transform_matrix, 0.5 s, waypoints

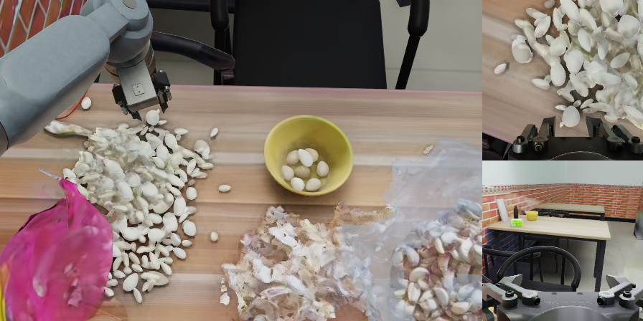R 423 -323 310, 93 28 -24, 29 -96 2, 103. L 657 286 33, 16 0 -99, -45 89 -7, 40. Camera 105 50 945, 46 6 -88, 13 -99 0
right matrix: 0.226 0.293 0.929 0.423 0.090 -0.956 0.280 -0.323 0.970 0.020 -0.243 0.310; gripper: 0.103
left matrix: -0.879 -0.450 0.160 0.657 -0.455 0.891 0.003 0.286 -0.144 -0.070 -0.987 0.033; gripper: 0.040

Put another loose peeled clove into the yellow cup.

left matrix: -0.871 -0.465 0.161 0.660 -0.470 0.883 0.006 0.287 -0.145 -0.071 -0.987 0.016
